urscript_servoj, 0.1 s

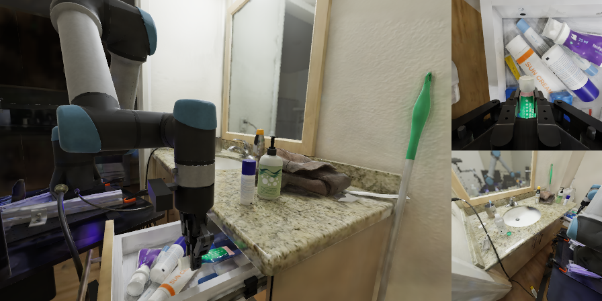R joints -279 -59 107 -138 -90 103, 596 43 -51, 1 0 -100, -93 37 -1, 17. Camera 846 -189 217, -61 78 -15, 79 62 4
servoj([-4.8670, -1.0270, 1.8681, -2.4156, -1.5706, 1.8005])
rq_move(204)

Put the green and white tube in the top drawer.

servoj([-4.8553, -0.9941, 1.8641, -2.4455, -1.5706, 1.8121])
rq_move(254)
